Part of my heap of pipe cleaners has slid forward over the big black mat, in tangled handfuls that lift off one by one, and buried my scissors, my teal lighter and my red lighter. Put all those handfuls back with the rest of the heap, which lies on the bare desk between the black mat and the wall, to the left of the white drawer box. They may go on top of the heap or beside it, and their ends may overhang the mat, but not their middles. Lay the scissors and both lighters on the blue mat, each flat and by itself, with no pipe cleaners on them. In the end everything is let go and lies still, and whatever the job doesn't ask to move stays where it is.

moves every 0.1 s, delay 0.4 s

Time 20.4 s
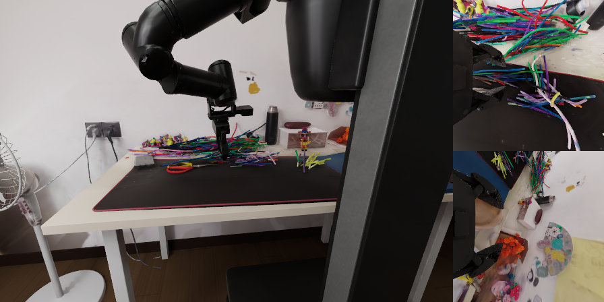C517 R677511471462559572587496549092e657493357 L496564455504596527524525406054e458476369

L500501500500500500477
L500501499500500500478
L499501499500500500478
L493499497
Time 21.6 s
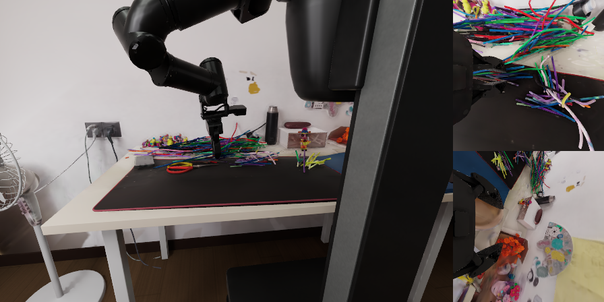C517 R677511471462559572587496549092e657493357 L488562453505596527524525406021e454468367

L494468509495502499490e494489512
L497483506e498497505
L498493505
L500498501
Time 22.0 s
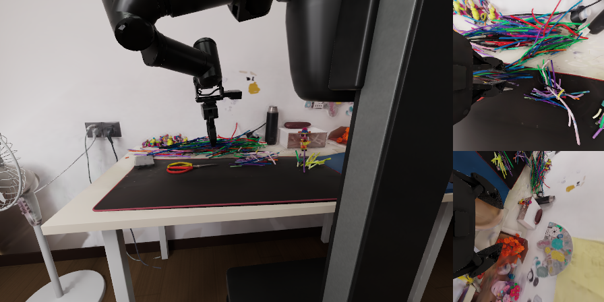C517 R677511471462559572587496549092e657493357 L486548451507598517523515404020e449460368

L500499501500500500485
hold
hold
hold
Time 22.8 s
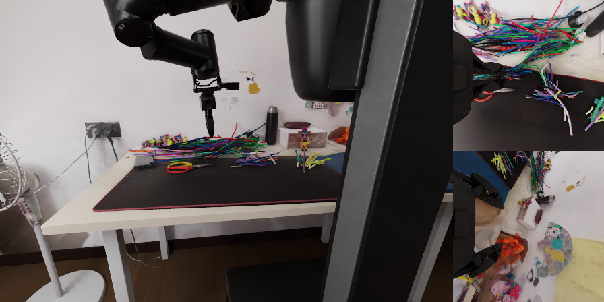C517 R677511471462559572587496549092e657493357 L485542453508599514522512403000e448458371

hold
hold
hold
L496506499500499500540
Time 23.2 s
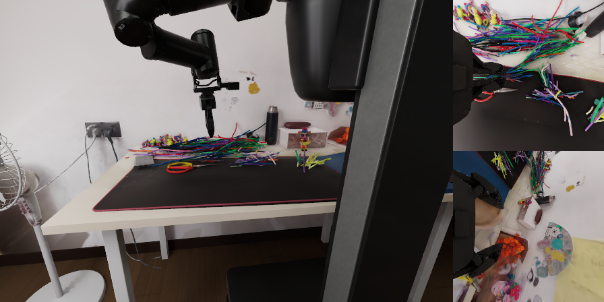C517 R677511471462559572587496549092e657493357 L484542453508599514522512403000e448458371

L492512499500498499540
L488519498500495498540
L485522498500493498536
L486524497499493498524
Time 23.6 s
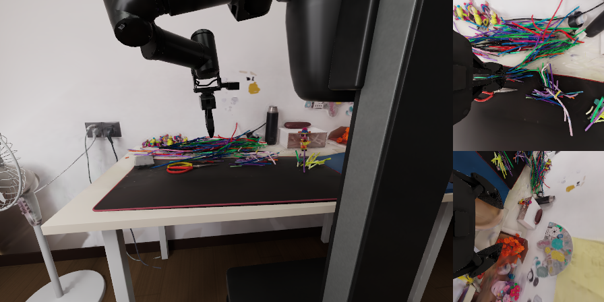C517 R677511471462559572587496549092e657493357 L484542453508599514522512403003e448458371

L488525498499493498514
L493529501500496498505
L496533503
L498529502
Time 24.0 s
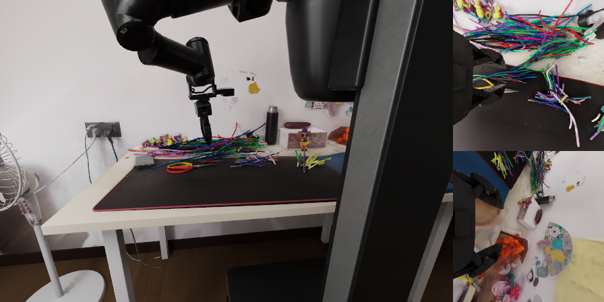C517 R677511471462559572587496549092e657493357 L480549453509599514528511405050e450461368

L499523501
L499517502
L499515502
L500509502500500500460
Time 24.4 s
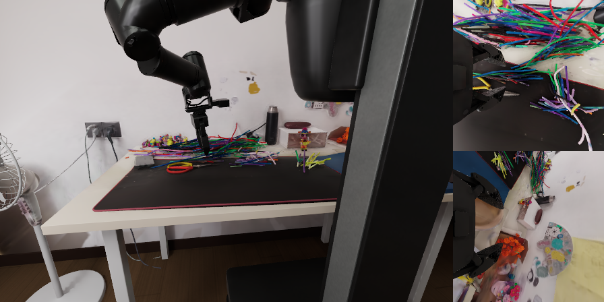C517 R677511471462559572587496549092e657493357 L477560453510598514533510406059e452466368

L501503501500500500460
L500500501500500500460
L500500501500500500466
L499501500500500500468
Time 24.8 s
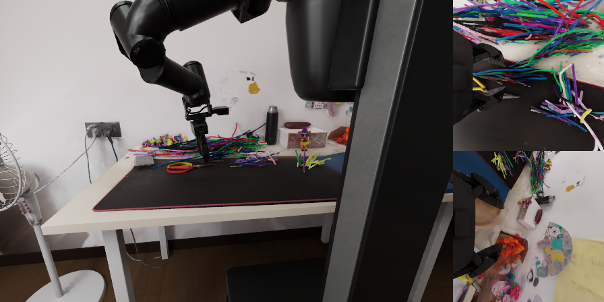C517 R677511471462559572587496549092e657493357 L477567453510598514533510406056e454470369

L500501500500500500469
L500500500500500500469
L500493499
L499486499
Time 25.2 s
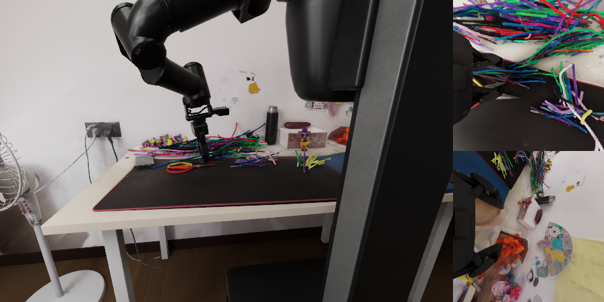C517 R677511471462559572587496549092e657493357 L477567454511598514533510406032e454470369

L499473498
L499464497
L500456497498503500490
L500453496495504499490
L498462499496503499490
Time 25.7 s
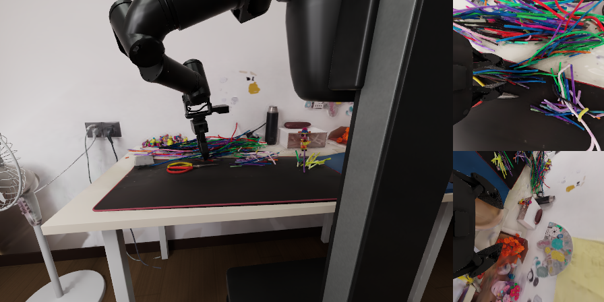C517 R677511471462559572587496549092e657493357 L477562453511598513533509406032e452467369

L498474501498502500490
L500489499
L500496500e501502497
Le502504496
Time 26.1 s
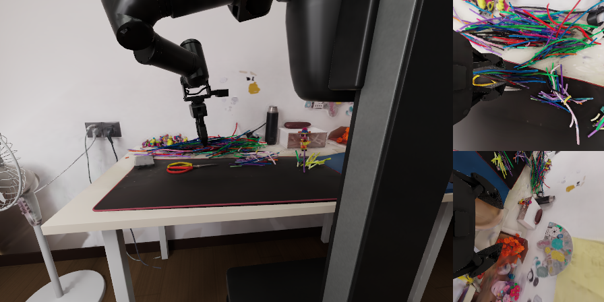C517 R677511471462559572587496549092e657493357 L477548451512599508530504405032e449460368

hold
hold
hold
hold
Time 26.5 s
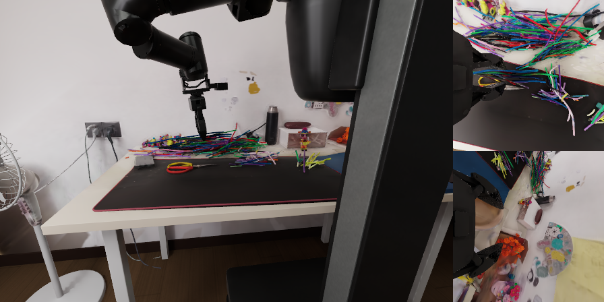C517 R677511471462559572587496549092e657493357 L476543451512599507529503404032e448458369

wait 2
L497500508499502499490
L494500516498504499490
L486500531497506499490
L487499526497505499490
L480498537496506500490
L479501548493510498490
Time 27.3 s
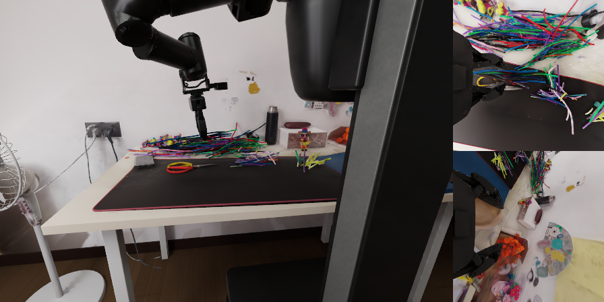C517 R677511471462559572587496549092e657493357 L476543453514599506527502404032e448459371

L474500563493511498490
L475499567494508498470
L476498567496505498471
L480504556498502499471
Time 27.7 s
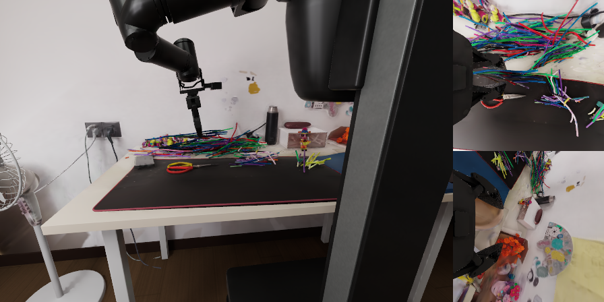C517 R677511471462559572587496549092e657493357 L469543467516599496515493401030e450462388

L484510545
L491521526e521491540
L497527512e517494527
L497528501
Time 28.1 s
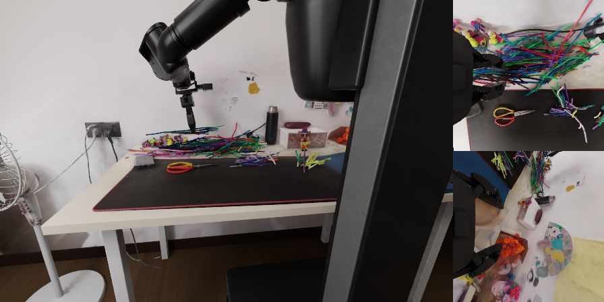C517 R677511471462559572587496549092e657493357 L459544492516598488505487401030e461469413

L500524499
L500513500
L500505500
hold
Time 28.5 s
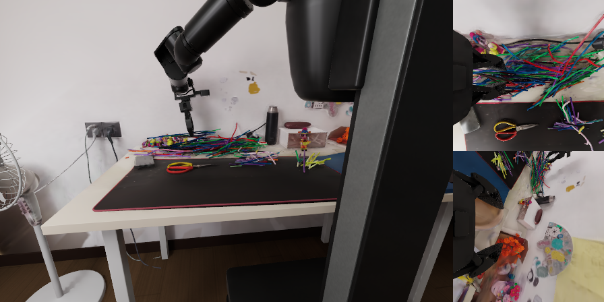C517 R677511471462559572587496549092e657493357 L457553499517598488505487401029e469468426

hold
hold
L500501499500500500516
L500501499500500500516
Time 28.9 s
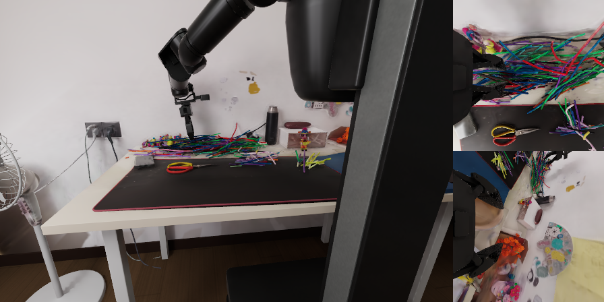C517 R677511471462559572587496549092e657493357 L457556499517598487506486401029e471468429

L501501499500500500515
L500501499500500500507
hold
hold
hold
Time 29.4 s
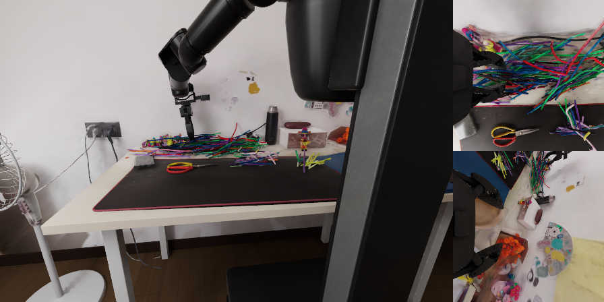C517 R677511471462559572587496549092e657493357 L457556499517598487506486401042e471468428

hold
L500489500
L500479500
L511466496502507500500
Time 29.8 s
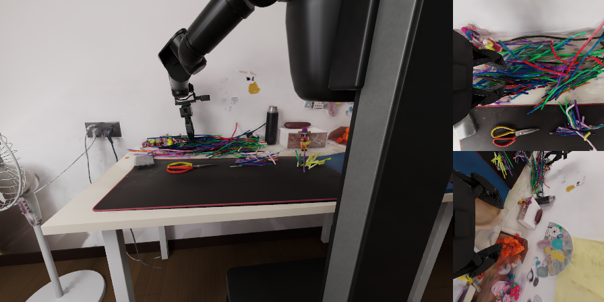C517 R677511471462559572587496549092e657493357 L457556499517598488505486401044e471468428

L523460490504513501500
L543475479507524502500
L557492470509533502500
L565503464509537501500
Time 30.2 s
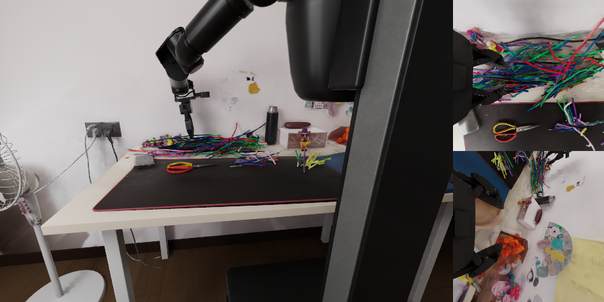C517 R677511471462559572587496549092e657493357 L458549498516598487503487401044e466468423

L564503465509537500500e484493471
L563506465509536499524e489494478
L563510464508536498524
L562512464507535497521
